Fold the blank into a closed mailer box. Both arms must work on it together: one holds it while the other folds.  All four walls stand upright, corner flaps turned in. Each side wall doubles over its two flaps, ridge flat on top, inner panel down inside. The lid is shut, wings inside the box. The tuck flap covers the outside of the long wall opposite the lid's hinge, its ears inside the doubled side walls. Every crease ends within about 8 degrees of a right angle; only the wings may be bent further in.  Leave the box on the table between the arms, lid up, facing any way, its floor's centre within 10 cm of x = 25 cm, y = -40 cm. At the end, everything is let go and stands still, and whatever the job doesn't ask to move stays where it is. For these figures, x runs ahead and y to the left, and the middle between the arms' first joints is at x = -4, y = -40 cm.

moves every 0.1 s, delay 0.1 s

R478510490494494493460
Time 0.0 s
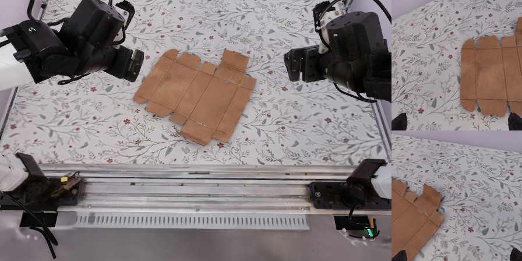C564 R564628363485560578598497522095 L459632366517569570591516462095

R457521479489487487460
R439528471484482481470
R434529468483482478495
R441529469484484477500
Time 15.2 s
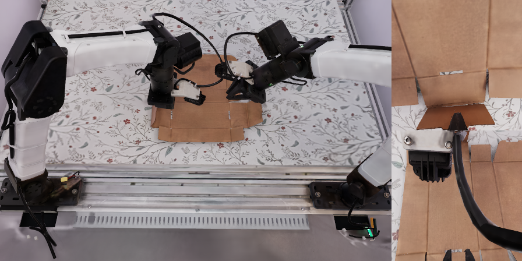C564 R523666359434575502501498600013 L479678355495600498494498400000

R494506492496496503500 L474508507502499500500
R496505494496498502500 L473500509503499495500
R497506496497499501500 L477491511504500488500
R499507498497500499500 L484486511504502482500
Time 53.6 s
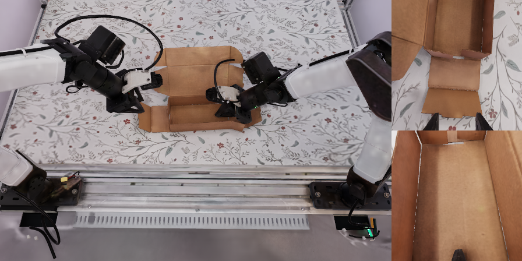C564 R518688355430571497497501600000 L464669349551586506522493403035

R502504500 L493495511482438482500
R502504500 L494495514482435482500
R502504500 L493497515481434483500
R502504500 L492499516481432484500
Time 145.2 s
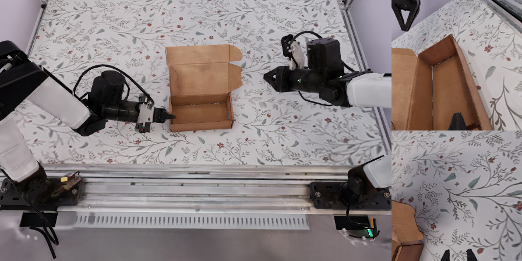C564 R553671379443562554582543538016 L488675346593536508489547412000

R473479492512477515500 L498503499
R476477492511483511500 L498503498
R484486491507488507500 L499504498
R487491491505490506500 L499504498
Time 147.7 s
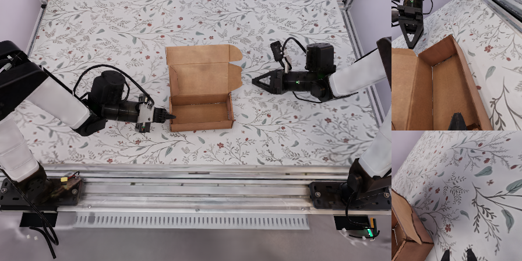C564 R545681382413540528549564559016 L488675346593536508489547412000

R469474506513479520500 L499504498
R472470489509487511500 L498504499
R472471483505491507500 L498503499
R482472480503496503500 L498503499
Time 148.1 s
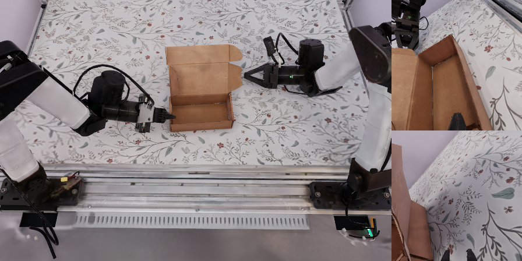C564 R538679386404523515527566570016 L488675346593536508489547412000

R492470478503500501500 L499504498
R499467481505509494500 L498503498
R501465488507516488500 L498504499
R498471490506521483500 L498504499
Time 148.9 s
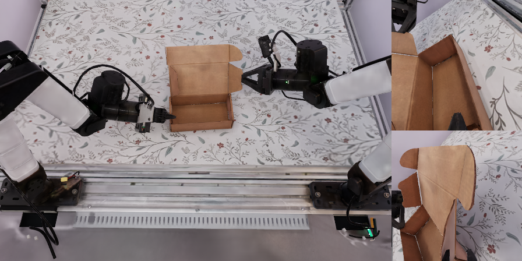C564 R532665373413538533550554568016 L488675346593536508489547412000

R501502497498520485500 L498503499
R501502499498517488500 L499504498
R498499500499515490500 L498504498
R493493503501514492500 L498504499
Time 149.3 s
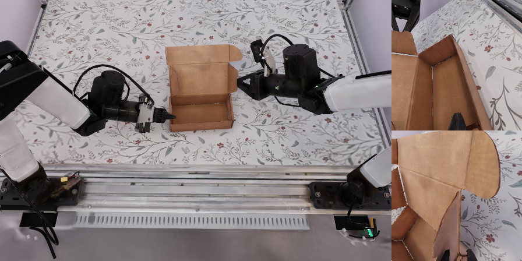C564 R530667370426551544567546559016 L488675346593536508489547412000

R489487507503513494500 L498504499
R487484512504512496500 L498504499
R487486514504512497500 L499504498
R492490512503510498500 L498504498
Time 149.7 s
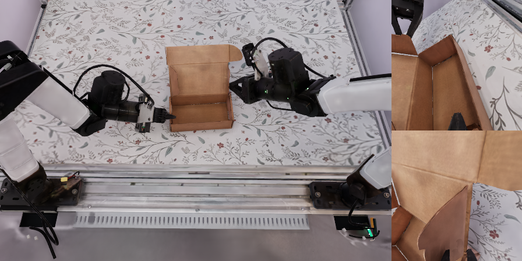C564 R526667369434557549574540554016 L488675346593536508489547412000

R496494510502507498500 L498504498
R513487502501502502500 L498504499
R526477497501498506500 L498504499
R543468508501491512500 L498503499
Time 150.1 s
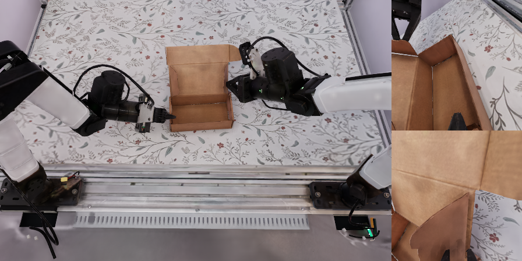C564 R526667369438558552578538551016 L488675346593536508489547412000

R556463520502486516500 L498504499
R540465527492478512500 L499504498
R516472518481471506500 L499504498
R492470511473464501500 L499504498
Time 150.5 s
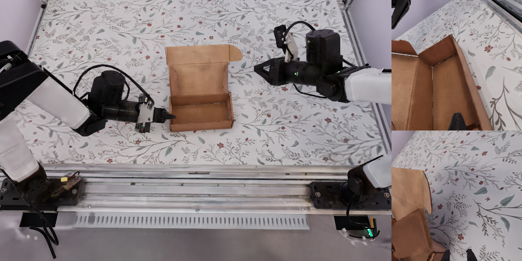C564 R544659380431553549572547550016 L488675346593536508489547412000

R487473504468462500500 L498504499
R495491488472472499500 L498504499
R505504475477482499500 L498503499
R505507467483489500500 L498504499
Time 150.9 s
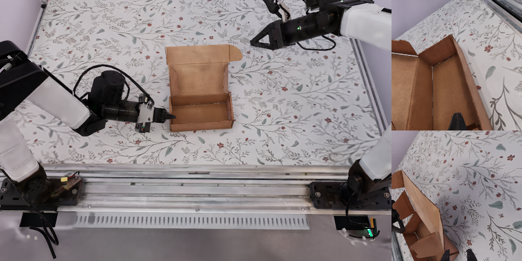C564 R540651390423561517558557559016 L488675346593536508489547412000

R501498475490493502500 L498504499
R499493487495496503500 L498504499
R498490493498497504500 L498504498
R499490497500498503500 L499504498
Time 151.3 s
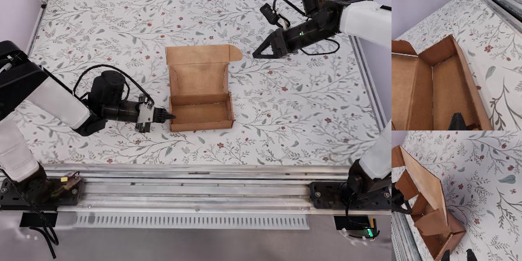C564 R541654383423564505555562555016 L488675346593536508489547412000

R499491500501499503500 L499504498
R500494502 L498504499
R501496502 L498504499
R501497502 L498503499
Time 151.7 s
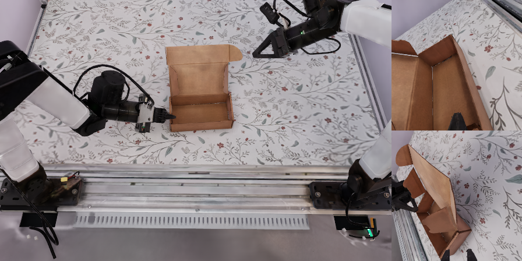C564 R541652382421562503552564556016 L488675346593536508489547412000

R501498502 L498503498
R500498502 L498504499
R500498501 L498504498
R500498501 L498504498
R500498501 L499504498
R500498501 L498504499
L498504499
L498504499
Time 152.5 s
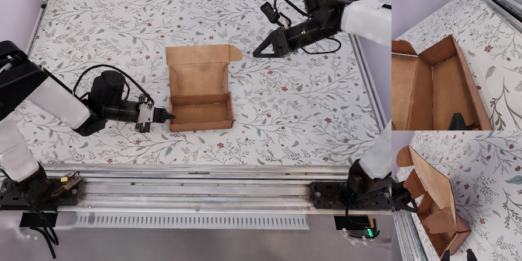C564 R541652382421561503552564556016 L488675346593536508489547412000

L499503498
L498504498
L498504499
R501502500 L498504499
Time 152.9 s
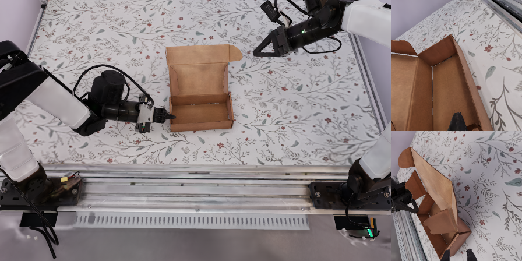C564 R541651383421561504552564557016 L488675346593536508489547412000

R501502500 L498504498
R501502500 L499504498
R501503500499500499540 L498503498
R501504500499500499540 L498504499
R493511503496499498531 L498504499
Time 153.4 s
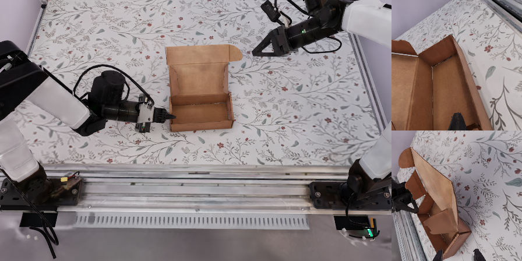C564 R541651383421561504552564557041 L488675346593536508489547412000

R485517506494498497505 L498503499
R477518506493497497500 L498504498
R473521504492497496500 L498504499
R471519496492496495500 L498504498
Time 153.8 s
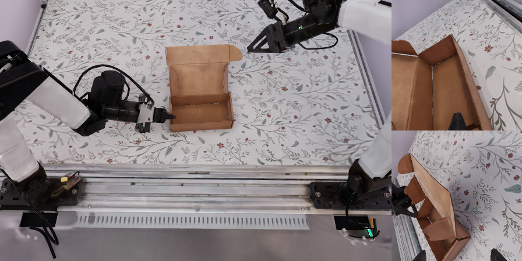C564 R538651386421561503552564556059 L488675346593536508489547412000

R472514494493497494500 L498504498
R479507492494498492500 L499504498
R485504490493500491500 L498504498
R489503487493502488500 L498504499
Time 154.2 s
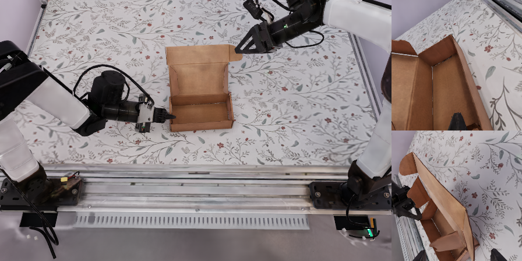C564 R531651385422563499551565557059 L488675346593536508489547412000

R491503485492503487500 L498503499
R490502485493503485500 L498504499
R489499485494504485500 L498504499
R489500488495504487500 L498504499
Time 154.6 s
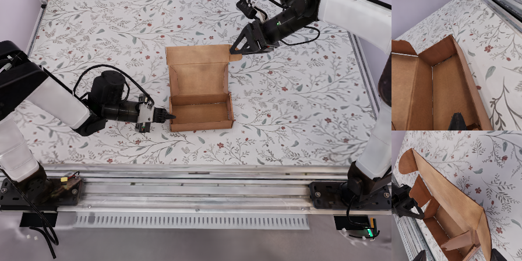C564 R527649382428569498558562553059 L488675346593536508489547412000

R490503489496505488500 L499504498
R496508493496507485500 L499503498
R499510497496509482500 L499504498
R504511502496512478500 L498504499
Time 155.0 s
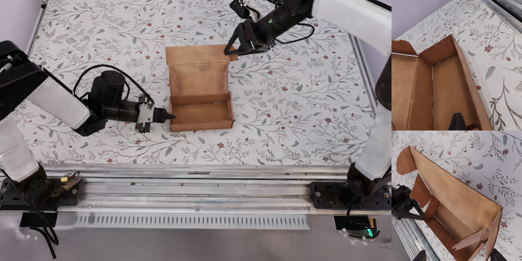C564 R524647379435576499566557549059 L488675346593536508489547412000

R507517504495514474500 L498504499
R509527505494516472500 L498503499
R511534504494518470500 L498503498
R510534502495518470500 L498504498
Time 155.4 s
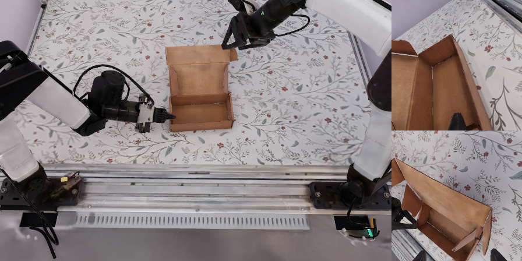C564 R524645382449585507580545541059 L488675346593536508489547412000

R510529502497519470500 L498504498
R508524503498519471500 L498503499
R509523502499518472500 L498504499
R510523501498517473500 L498504499
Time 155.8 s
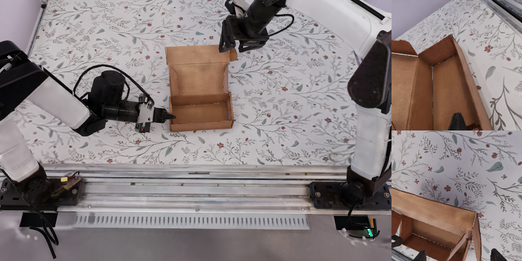C564 R524649383469594512592527527059 L488675346593536508489547412000

R512524499498517473500 L499504498
R512522499498515475500 L499504498
R512520498498513477500 L499504498
R513518495498509481500 L498504499
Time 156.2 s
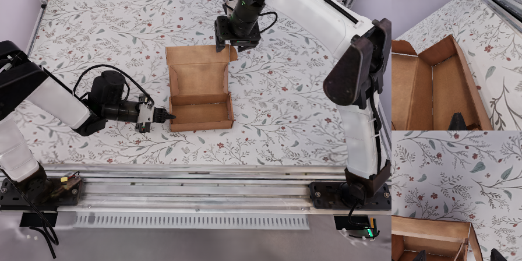C564 R523651385487598516598511514059 L488675346593536508489547412000

R513516494498506485500 L498504499
R513515493497503488500 L498503499
R510513495498501490500 L498504499
R507513496498500491500 L498504499
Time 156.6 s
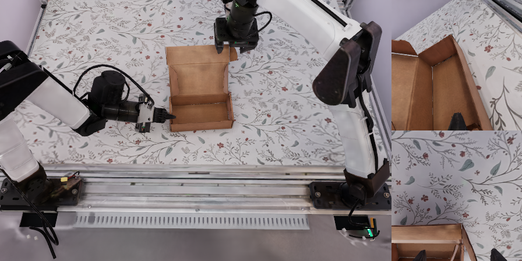C564 R524652385495599516600504507059 L488675346593536508489547412000

R506512497499500492500 L498504498
R504512497499500493500 L499504498
R502509497499500495500 L499503498
R502506498499500497500 L498504499
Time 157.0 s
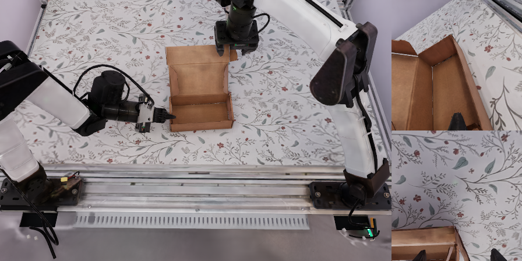C564 R526654384500599515600499507059 L488675346593536508489547412000

R502503499 L498503499
R501500501 L498504499
L498504498
L498504499
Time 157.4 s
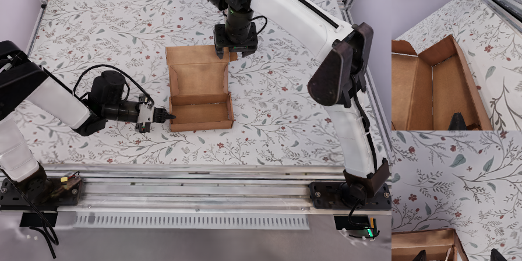C564 R526656384503599515600496507059 L488675346593536508489547412000

R499497501500501500460 L498503499500500499500
R497495501500501499460 L498503498500500496500
R497496501500501499460 L499503498500500494500
R499499500499501499479 L499502498500500492500
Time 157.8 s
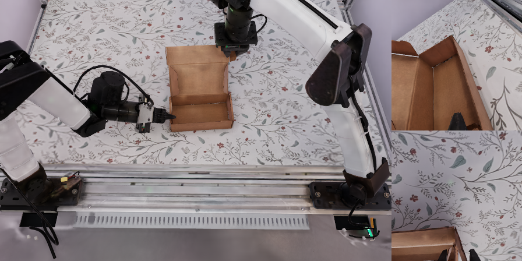C564 R525654385502599516600497506017 L488675346594534509490548413000

R501502496498500498486 L499502497499500493500
R500501496 L498502497499501493500
R499501497 L498501498499501496500
R499501497 L498502498498501498500
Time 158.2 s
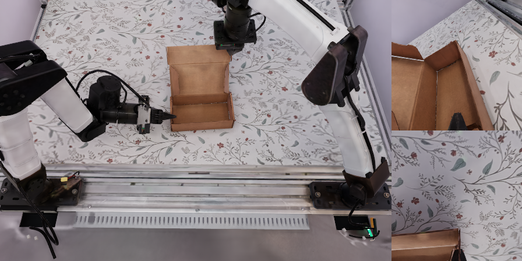C564 R525654385503599516600496505000 L488675346596526509495550414000

R499500495500499499500 L498502498
R500499494502499500500 L499502497
R500498492505499500500 L499502497
R500494488507498501500 L498502498
